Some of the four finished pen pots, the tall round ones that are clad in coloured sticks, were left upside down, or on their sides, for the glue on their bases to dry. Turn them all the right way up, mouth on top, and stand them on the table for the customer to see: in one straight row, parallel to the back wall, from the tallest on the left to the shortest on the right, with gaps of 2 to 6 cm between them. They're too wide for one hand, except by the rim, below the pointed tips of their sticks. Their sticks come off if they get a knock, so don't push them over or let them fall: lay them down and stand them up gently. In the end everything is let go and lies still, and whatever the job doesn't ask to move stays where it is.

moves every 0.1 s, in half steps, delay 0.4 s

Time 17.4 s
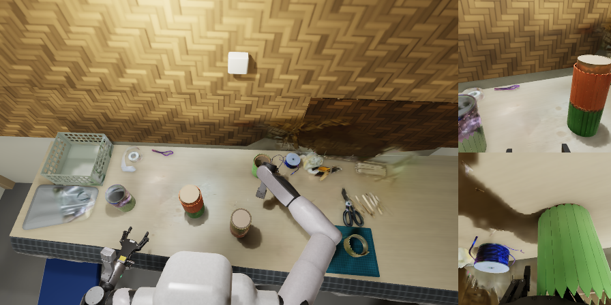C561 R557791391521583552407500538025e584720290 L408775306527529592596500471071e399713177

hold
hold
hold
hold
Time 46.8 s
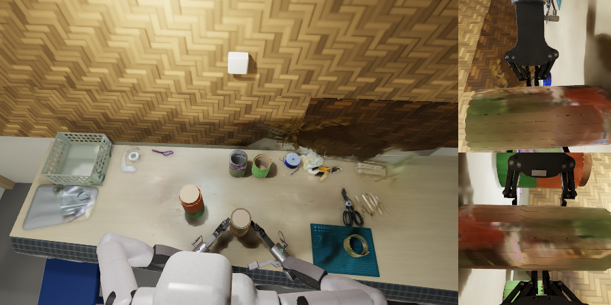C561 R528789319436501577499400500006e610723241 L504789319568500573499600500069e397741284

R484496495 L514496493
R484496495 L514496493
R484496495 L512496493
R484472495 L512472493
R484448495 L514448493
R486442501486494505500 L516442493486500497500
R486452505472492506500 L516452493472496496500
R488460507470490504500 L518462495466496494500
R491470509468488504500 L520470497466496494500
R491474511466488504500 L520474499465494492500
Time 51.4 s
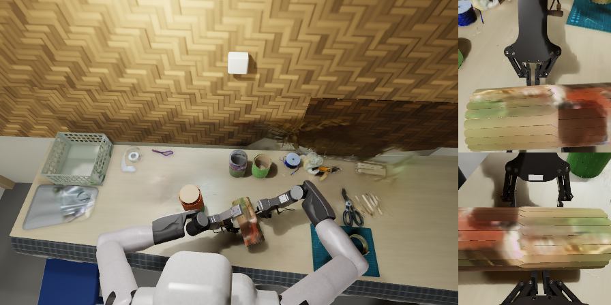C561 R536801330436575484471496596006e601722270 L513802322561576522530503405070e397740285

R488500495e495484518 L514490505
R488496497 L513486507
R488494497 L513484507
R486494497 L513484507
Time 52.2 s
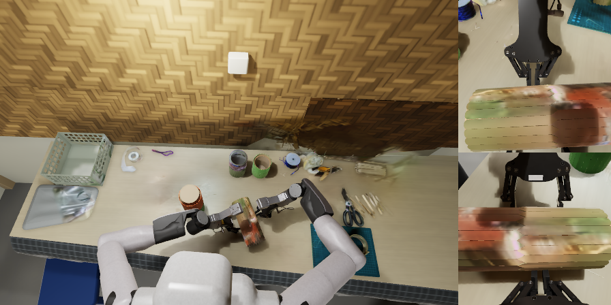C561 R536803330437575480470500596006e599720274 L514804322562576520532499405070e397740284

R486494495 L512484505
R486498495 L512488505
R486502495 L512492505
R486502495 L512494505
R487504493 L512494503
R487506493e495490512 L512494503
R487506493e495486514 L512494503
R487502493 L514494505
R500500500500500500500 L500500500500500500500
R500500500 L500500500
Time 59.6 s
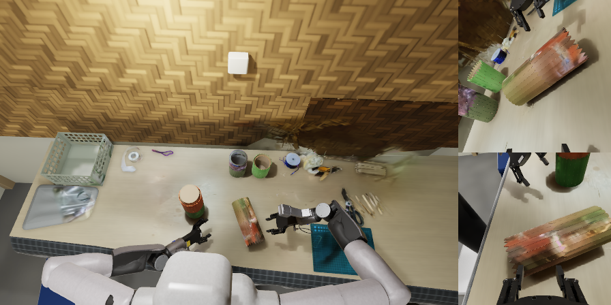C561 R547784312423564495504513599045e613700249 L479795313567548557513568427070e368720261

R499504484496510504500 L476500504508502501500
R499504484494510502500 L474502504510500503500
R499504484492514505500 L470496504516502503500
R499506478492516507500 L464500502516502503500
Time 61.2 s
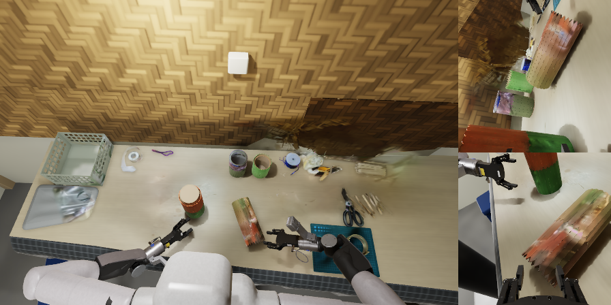C561 R544785299416550519540534585045e614697230 L459789316573521565505594465070e364714255

R495506482492516505500 L475498516516502503500
R493508482492516507500 L475494518518502503500
R493508482492518507500 L475494520520504503500
R493508480490518507500 L474494524520504503500
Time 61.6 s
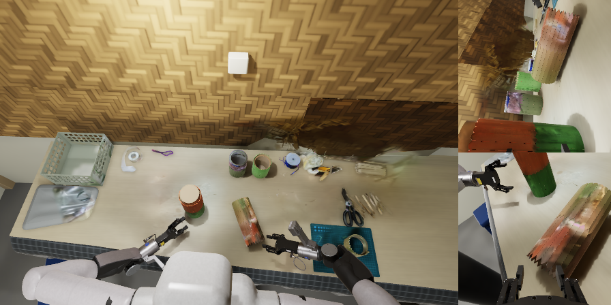C561 R543786295416547528548541577045e614695226 L453788317576512564502598478070e364714255

R493506482492514507500 L477494522516502503500
R493508486492514507500 L480494523512502501500
R491510489492516507500 L480492525510502501500
R489510487492518507500 L478492528508500501500
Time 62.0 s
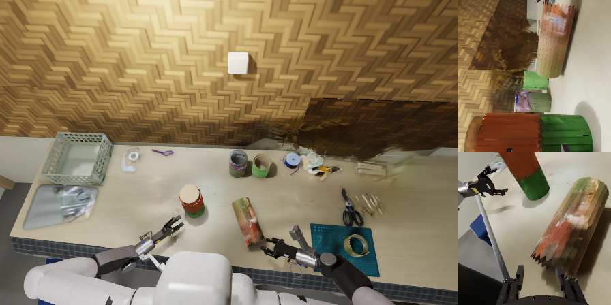C561 R542787293418545535555546570045e613694223 L449787320577506563501599490070e365715256

R489508487492514507500 L482492525508500501500
R489508489490514507500e503494516 L484492525
R487510493492516507500e504496524 L484492529
R483514487490516507500 L482490531
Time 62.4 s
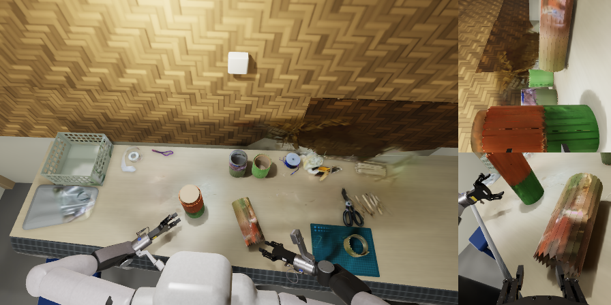C561 R541788291420543542560552561045e613694222 L445785323578501562500600497070e366716257

R485514487490514507500 L484492529
R483510491492512507500 L486492529
R484510497492512505500 L488494529
R484510497494510504500 L490492527
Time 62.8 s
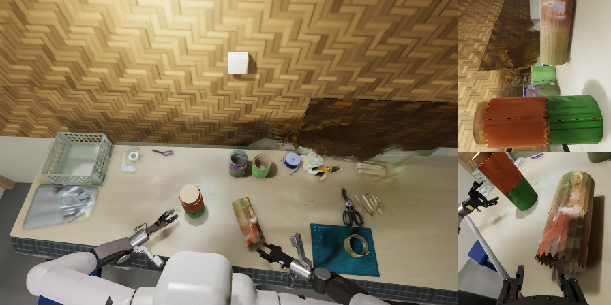C561 R539789290424541549564558551045e614693225 L442784327579500562500600500070e366716258

R486508497494510504500 L492494525e500506496
R488510495494510504500 L492494523e500506496
R490508497496508504500 L491498519
R492506495 L495498512
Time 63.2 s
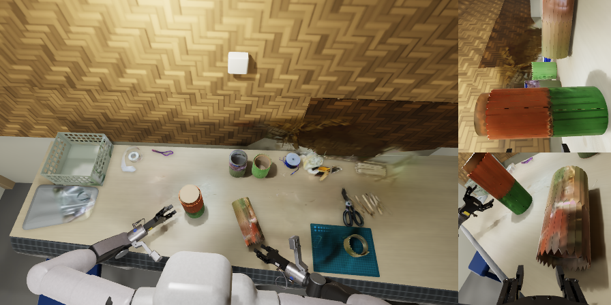C561 R536791290427541555566563541045e614695228 L440783332579500562500600500070e366716259

R494506498496504502500 L495496514
R492506501496506502500 L495496516
R490506499496504502500 L495496518
R492506499496504502500 L497496516
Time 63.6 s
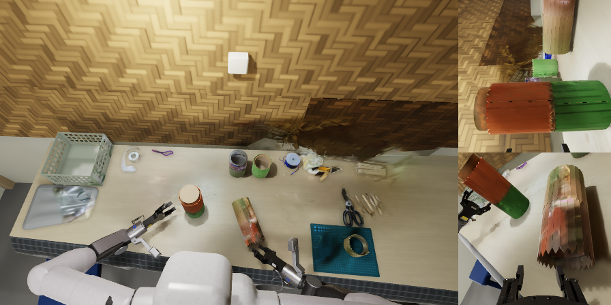C561 R534792290429540558567566536045e614696231 L439783335579500562500600500070e366716259

R494506500498504502500 L495496514
R492506499498504502500 L495496514
R494506498498504500500 L495496514
R494506498496504500500 L497496514
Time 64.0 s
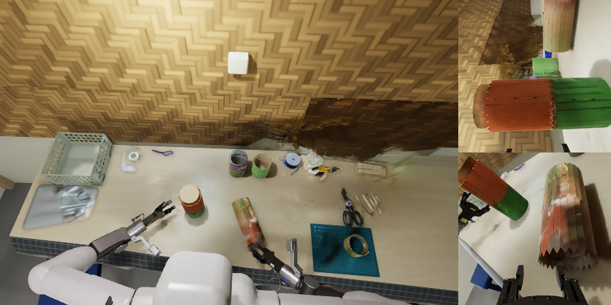C561 R533793290431540560567567531045e615698233 L439782337579500562500600500070e366717259

R494506498496504502500 L497496514
R494506498 L497496514
R494506498498504502500 L495496514
R496506500498506500500 L495496514
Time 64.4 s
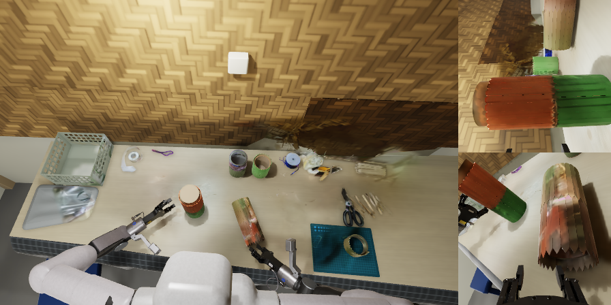C561 R532794291432540561567568529045e615699235 L439782339579500562500600500070e367717260

R494508498496504500500 L497494514
R492506499496504502500 L497494514
R496504498 L497496512
R496504496 L497498510
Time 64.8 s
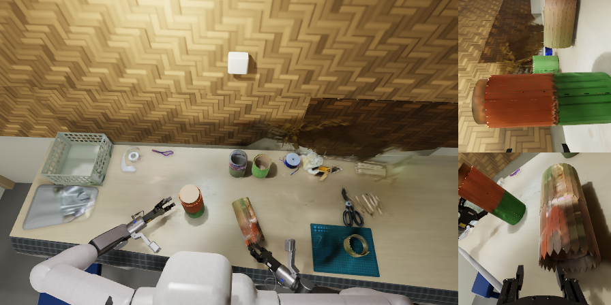C561 R531794291434540563567570526045e615700237 L438782340579500562500600500070e367717260

L497498508
L496496506
L496496506
L498496506
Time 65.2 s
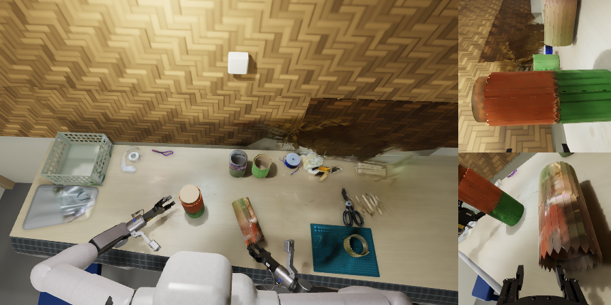C561 R530795291435540564567570524045e614701238 L438781342579500562500600500070e367717261

L498498504
hold
hold
R497502510
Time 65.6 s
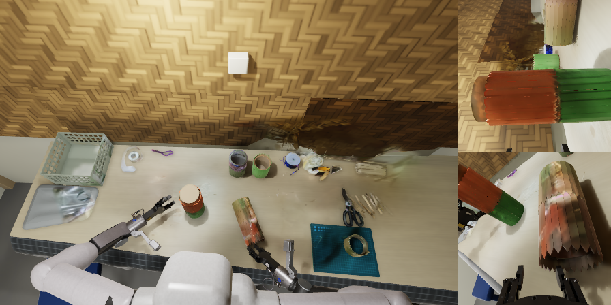C561 R529795291435541564567571524045e614701239 L438781342579500562500600500070e367717261

R491502521
R486500529
R486500531
R488500529
R490500527
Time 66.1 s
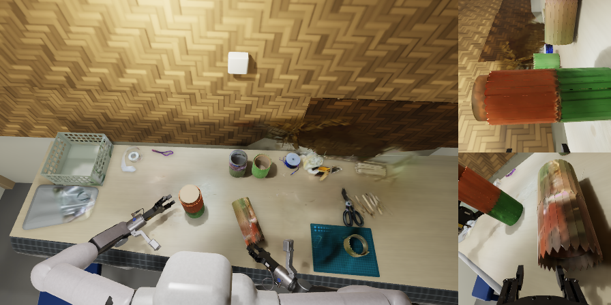C561 R529796292435541564567571522045e614702239 L438781343579500562500600500070e367717261

R492500523e498512500
R491498521e498512498
R495504512
R493504513
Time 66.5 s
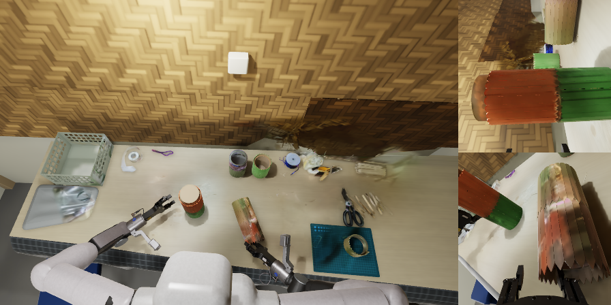C561 R526796297435541564567571523045e614704243 L438781343579500562500600500070e367717261

R493500515
R495498514502502500500
R495498516
R495500514
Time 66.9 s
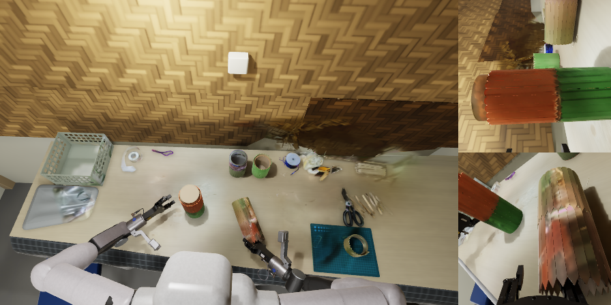C561 R525797301435541564567571523045e614706244 L438781343578500562500600500070e367717261

R497500512
R497498512
R497498512
R497498512
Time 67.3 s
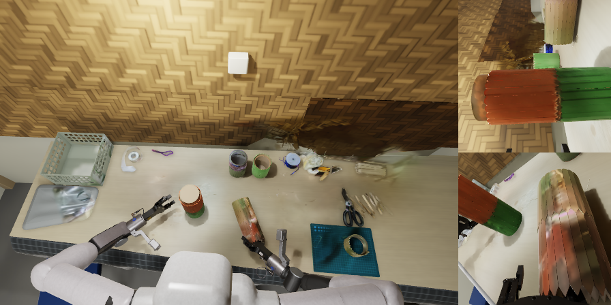C561 R524797303436541565567571522045e613707245 L438781343578500562500600500070e367717261

R497498512
R495498512
R497498512
R497498512
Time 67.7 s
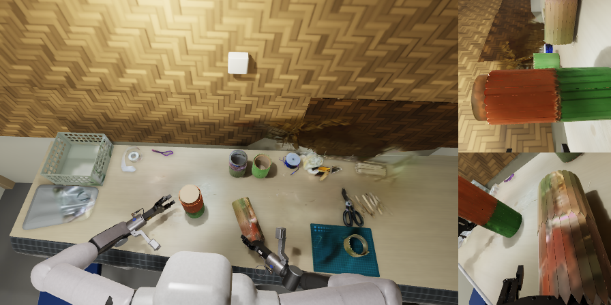C561 R523797304436541565567571522045e613708246 L438781343578500562500600500070e367717261

R497500512
R497498512
R497498510
R499498508
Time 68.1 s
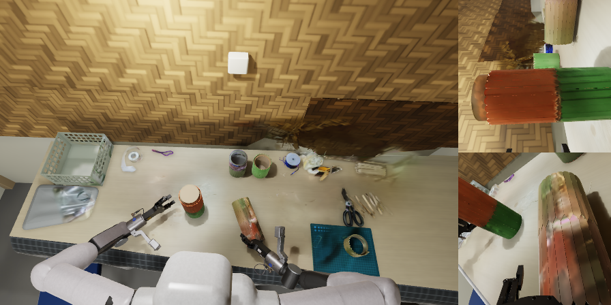C561 R522797306436541565567571522045e613708247 L438781343578500562500600500070e367717261

R500498506
R500498506
R500496506
R500496506
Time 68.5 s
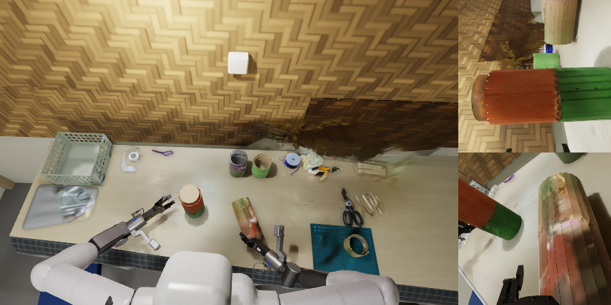C561 R522798307436541565567571522045e613709248 L438781343578500562500600500070e367717261

hold
hold
hold
hold
R500500500500500500460
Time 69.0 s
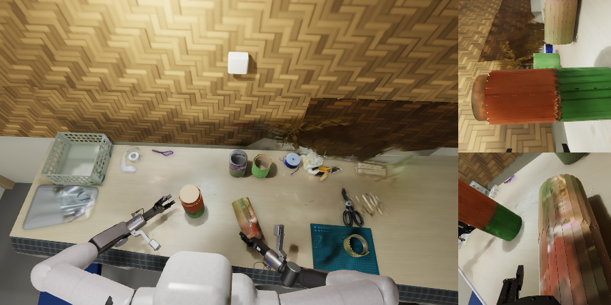C561 R521797307435541565567570523045e613709248 L438781343578500562500600500070e367717261

R500500500500500500460
R500500500500500500468
R500500500500500500488
R500500500500500500489
R500500500500500500489
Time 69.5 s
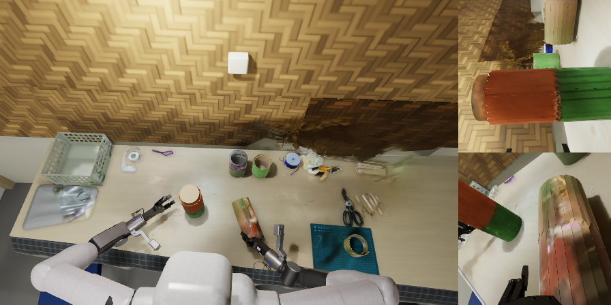C561 R522797308436541565567570523022e613709248 L438781343578500562500600500070e367717261

R500500500500500500489
R500488500
R500478500
R498456502
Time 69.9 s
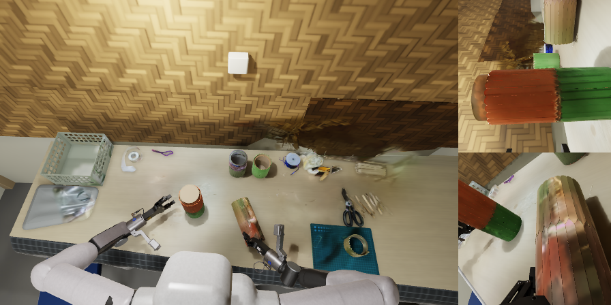C561 R522797307436541565567570523011e613709248 L438781343578500562500600500070e367717261

R496442502
R498458504
R500482504
R498496502
R496496500
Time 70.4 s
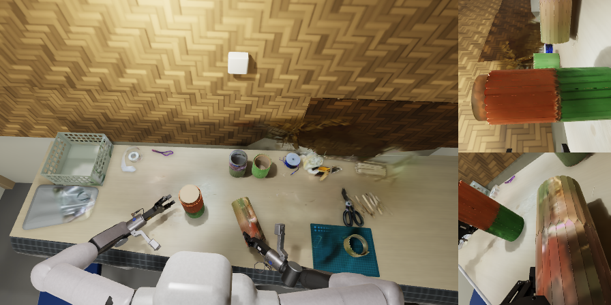C561 R522792307436542564568570522011e614706245 L438781343578500562500600500070e367717261

R496496500
R496496500
R498496502
hold
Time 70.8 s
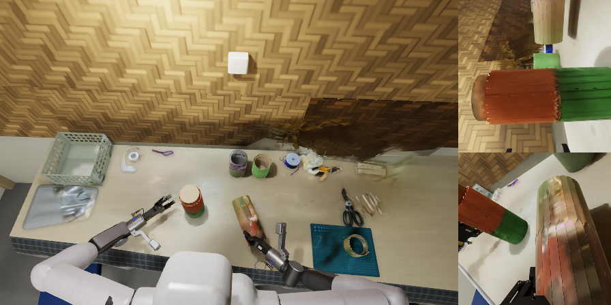C561 R522789307436541565568570522011e614703242 L438781343578500562500600500070e367717261

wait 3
R493486515
R488472531
R487462543511488491490
R487462545519478483490
R489462551521476479490
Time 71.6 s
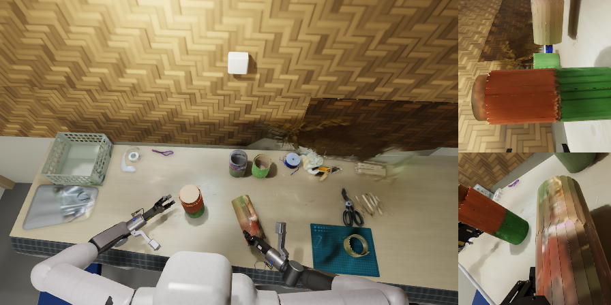C561 R521788308436541564567570522011e614703242 L438781343578500562500600500070e367717261

R489464551521476479490
R491466551521476481490
R489468549521476479490
R491474543517480483490
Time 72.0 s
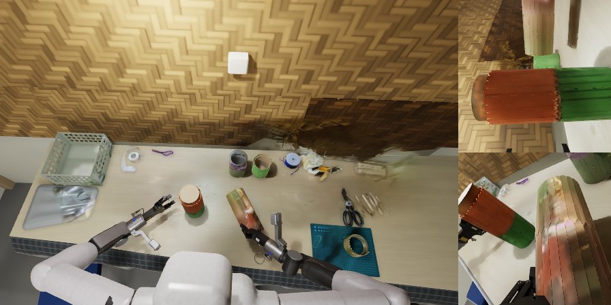C561 R517781316431542559570561538011e614702242 L438781343578500562500600500070e367717261

R492478537513486487490
R494484530511486489490
R496486524509490491490
R496488524511490489490
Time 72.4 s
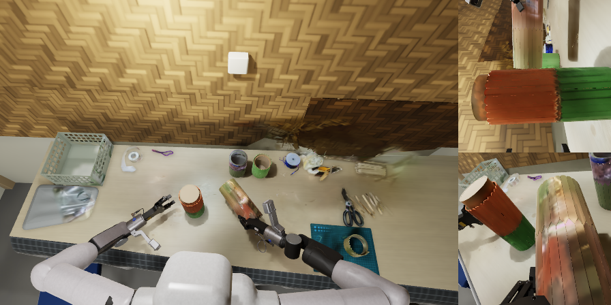C561 R515776323428545552569546555011e614702244 L438781343578500562500600500070e367717261

R494488526511486487490
R492484531511486489490
R496486526509490491490
R496488522509488491490
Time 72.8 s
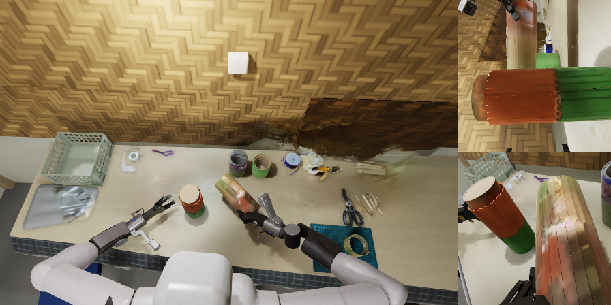C561 R514773328426547549566537565011e613702248 L438781343578500562500600500070e367717261

R494488526511486489490
R494486532513486487490
R496488524509490491490
R494488524509490491490e495508514
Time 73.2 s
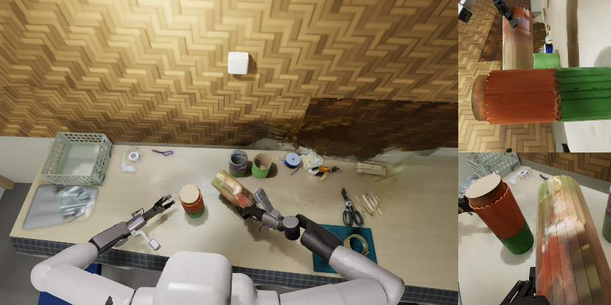C561 R512771332425550545562527574011e613702252 L438781343578500562500600500070e367717261

R494490526511486487490e493510520
R492490529511486489490
R495496518508492493490
R496492522507490491490
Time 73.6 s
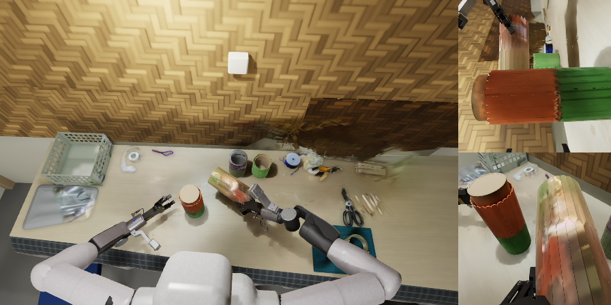C561 R511769336425552541556516581011e612702256 L438781343578500562500600500070e367717261

R494490526509486487490
R492484535513486487490
R494490522510492493490
R496492522509490491490
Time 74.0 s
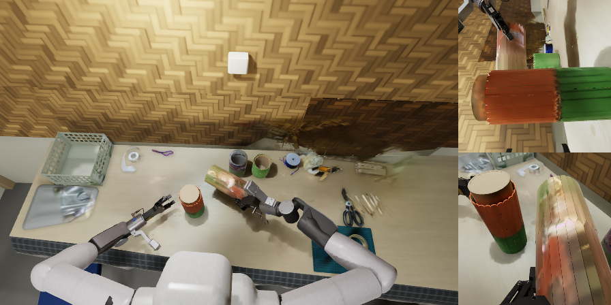C561 R509768340426556536548506588011e610703260 L438781343578500562500600500070e367717261

R494492526511486487490
R492488533513484487490
R490488533513484487490
R490488535513484487490
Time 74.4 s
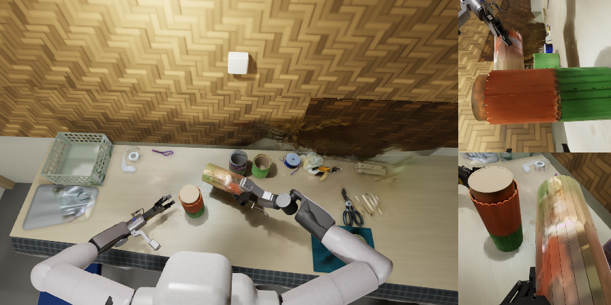C561 R508766344427559534539496592011e608702266 L438781343578500562500600500070e367717261

R492490531513484487490
R492490531513484487490
R492494531513482485490
R490492531513484487490
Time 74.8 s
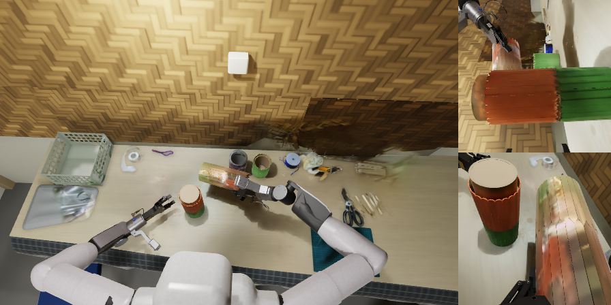C561 R506765349429563530528486595011e605701271 L438781343578500562500600500070e367717261

R490492531513484487490
R492494531513484485490
R492494529511486487490e480500525
R492494529513484487490e478500526
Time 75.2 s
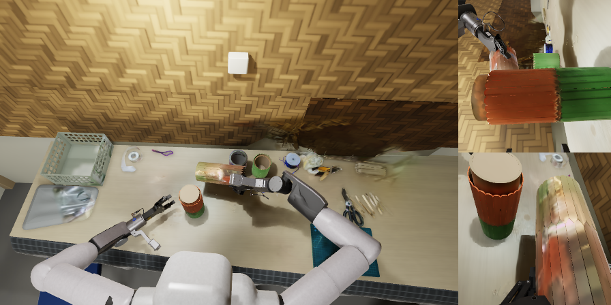C561 R504763354432568527513475596011e602700278 L438781343578500562500600500070e367717261

R490496531513482487490
R490496527511484489490
R492496529513484487490
R492498531513482485490
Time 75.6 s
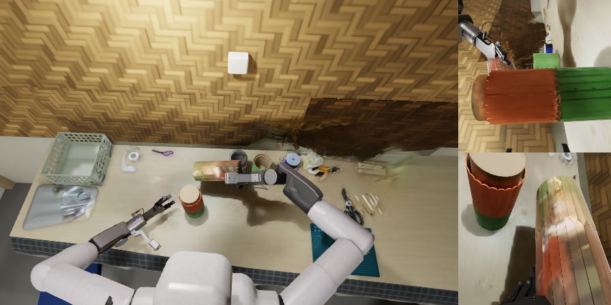C561 R503762360436572525498465594011e597698283 L438781343578500562500600500070e367717261

R492496527511486487490
R492498527513486487490
R492498529515482485490
R494498524511484487490
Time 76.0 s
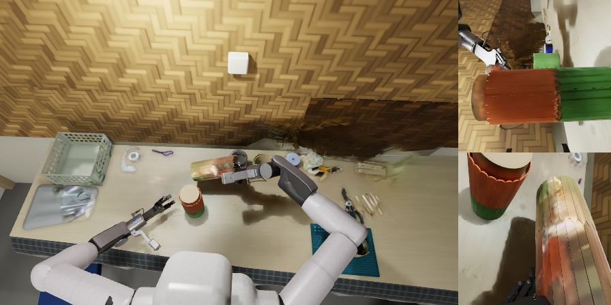C561 R501762364440576523481458589011e592697288 L438781343578500562500600500070e367717261

R494498526511484487490
R492500531515482485490
R492498525511486489490
R492500523511486487490
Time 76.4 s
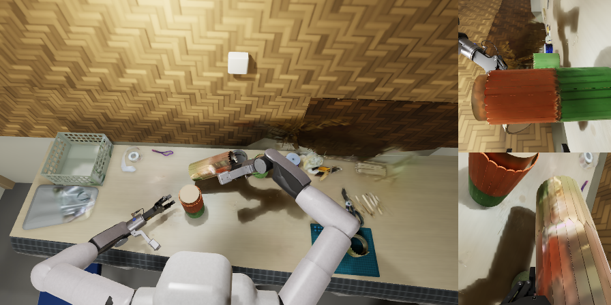C561 R499762369445580523466453581011e587694293 L438781343578500562500600500070e367717261

R494502530515482483490
R492500523511486489490
R494500522511484487490
R494502528515480483490
